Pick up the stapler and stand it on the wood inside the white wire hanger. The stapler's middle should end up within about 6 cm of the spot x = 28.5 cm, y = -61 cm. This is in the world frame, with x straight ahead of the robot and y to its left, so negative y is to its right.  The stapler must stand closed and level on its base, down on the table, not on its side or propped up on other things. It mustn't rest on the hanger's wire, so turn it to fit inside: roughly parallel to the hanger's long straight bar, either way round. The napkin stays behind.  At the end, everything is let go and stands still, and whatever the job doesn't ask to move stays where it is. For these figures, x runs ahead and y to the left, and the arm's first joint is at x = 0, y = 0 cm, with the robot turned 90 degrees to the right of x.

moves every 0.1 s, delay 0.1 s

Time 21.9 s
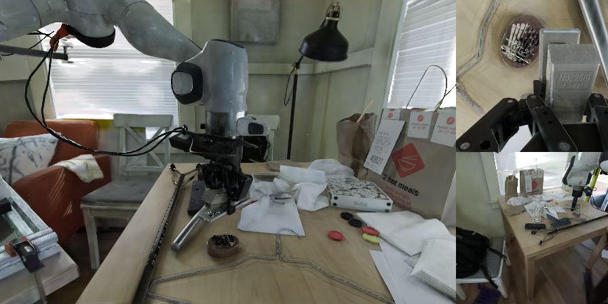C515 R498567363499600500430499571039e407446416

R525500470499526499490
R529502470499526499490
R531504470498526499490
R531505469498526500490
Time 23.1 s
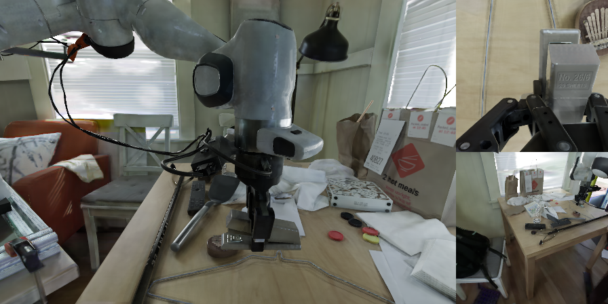C515 R513568334499600501500499600039e425456400

R528527479499511499490
R525527487499508499490
R520528495500505499490
R517527501500503498490
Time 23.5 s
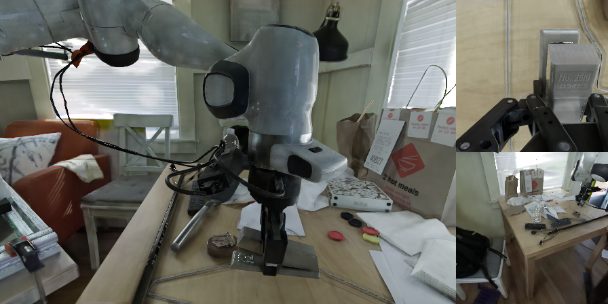C515 R517572326498600500511500599039e430461395

R515525504
R513523505
R513521504
R513518503
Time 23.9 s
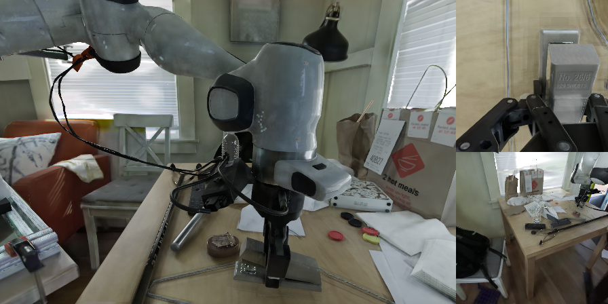C515 R518576326498600500512500599039e431465393

R513518503500501497490
R513518502500501497490
R513518502500502497490
R513516502499502497490
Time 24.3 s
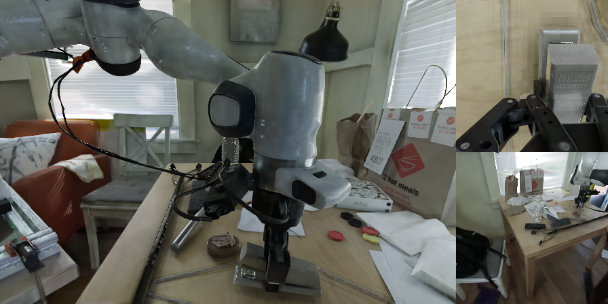C515 R518579326497600501512500599039e432466393

R513513502499501497490
R512511503499501497490
R512510503499501497490
R512510503499501497490
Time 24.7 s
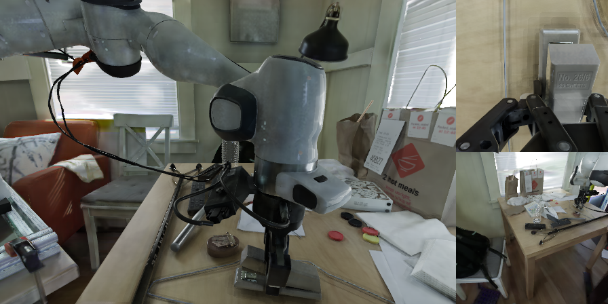C515 R518580326497600501512500599039e432468392

R510510502499501497490
R507508500
R503505499
R501501499
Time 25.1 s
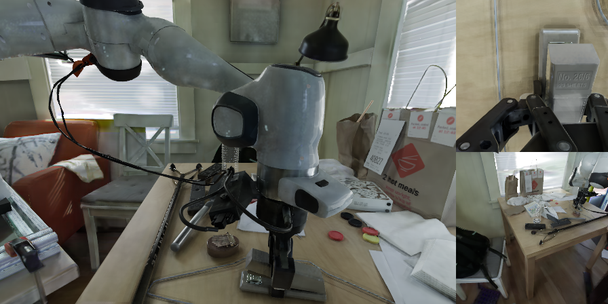C515 R521582327499600500513500599039e432470392

hold
hold
hold
R499501499500500500519
R499501499500500500519
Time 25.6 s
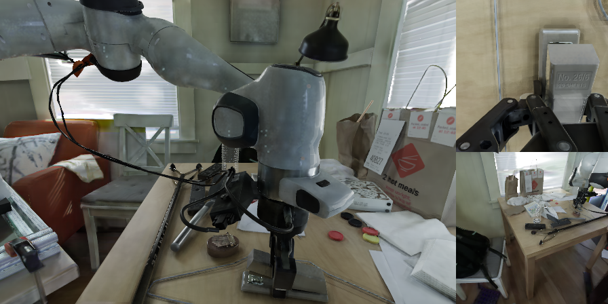C515 R521582327500600500513500599039e433470392

R499501499500500500519
R499501500500500500513
hold
R499499502
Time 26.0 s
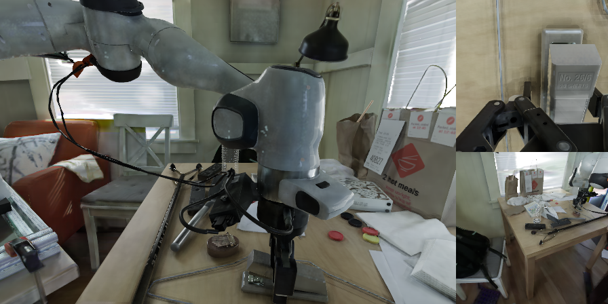C515 R521583326500600500514500599058e433470392

R499499502
R500499502
R500499502
R500499502
R500499502
R499499502
R499488503501500500517
R499477504500500500517
R499461506500500500527
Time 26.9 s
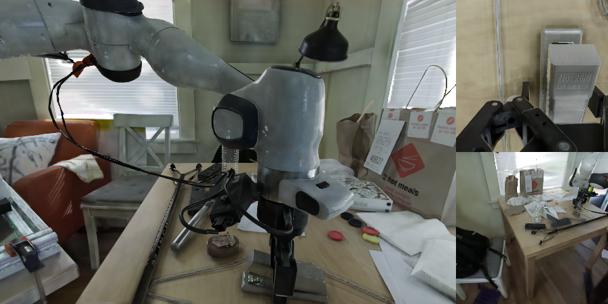C515 R521582326500600500513500599066e432470392

R498448507500500501517
R493445508501500502510
R488447508502501503500
R486463506502501504500
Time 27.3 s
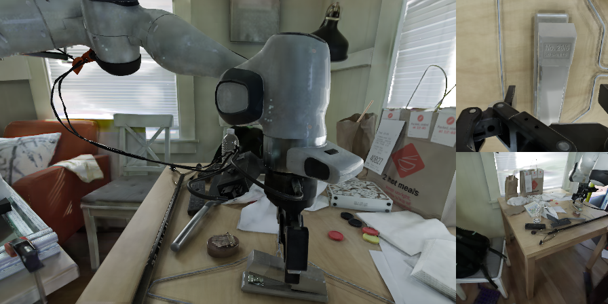C515 R525571328503600499512501599088e431465394

R484478504501501504500
R485489502501501504500
R485495501500501504500
R486496501500501504500
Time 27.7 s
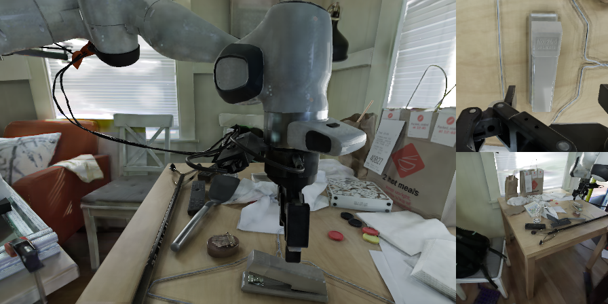C515 R525564329504600500513499599088e430461395

R487496501500501504500
R490495501500501503500
R493494501
R497495501
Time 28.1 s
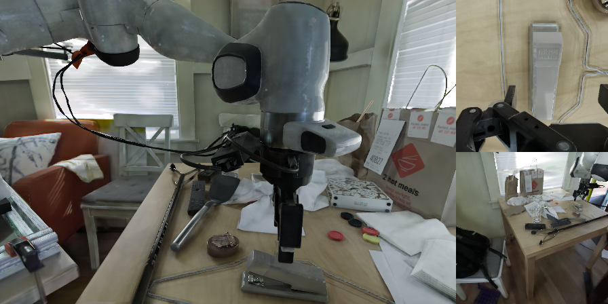C515 R522564329501600500513500599088e429460395

R499497501
hold
hold
hold
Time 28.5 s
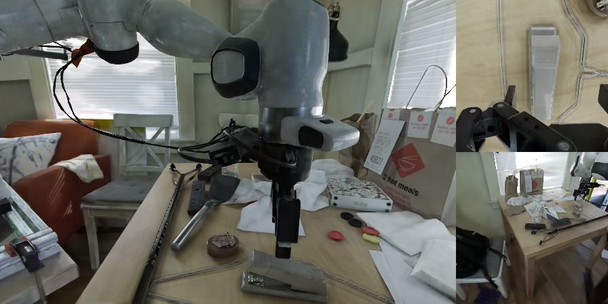C515 R521563329500600500514500599088e429459396

hold
hold
hold
hold
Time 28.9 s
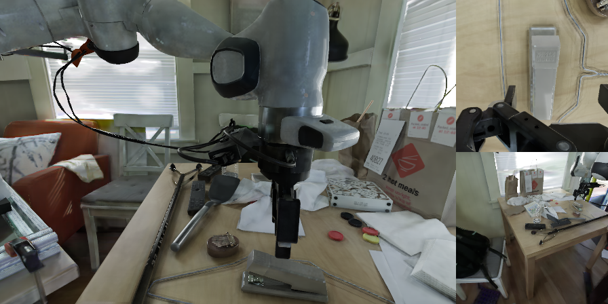C515 R521563329500600500514499599088e429459396

hold
hold
hold
hold
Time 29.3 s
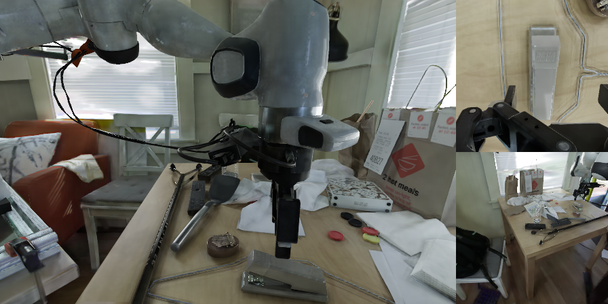C515 R521563329500600500514499599088e429459396

hold
hold
hold
hold
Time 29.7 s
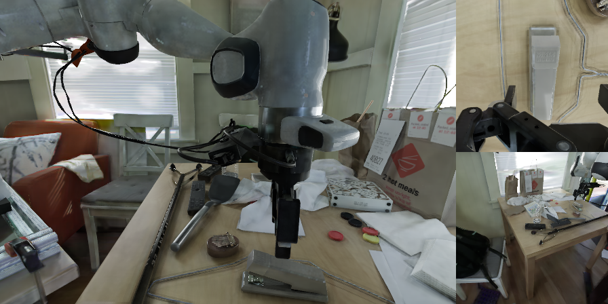C515 R521563329500600501514499599088e429459396

done
